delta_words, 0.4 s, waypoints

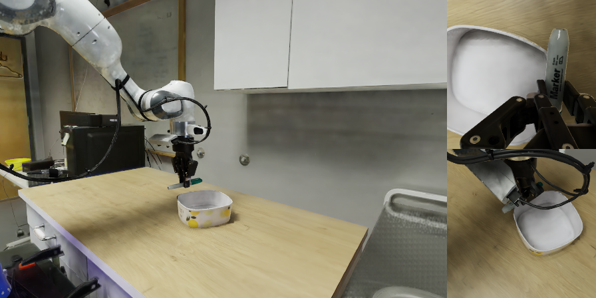R -132 254 848, 3 100 -2, -67 3 75, 21. Camera 361, 0 15 99, 100 -3 0

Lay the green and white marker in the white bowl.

R right 59 down 8 near 35 tipaway 1 ccw 10 tipleft 2 close 21
